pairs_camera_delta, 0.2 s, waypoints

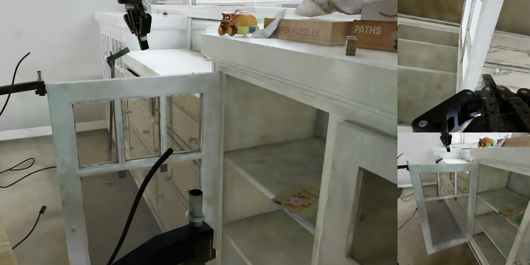R -147 -235 980, 18 88 43, -54 -28 80, 0. Camera 470, 0 -94 -33

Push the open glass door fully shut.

position x=-30 y=+3 z=+19 rotation rx=+1.5 ry=+6.8 rz=-0.9
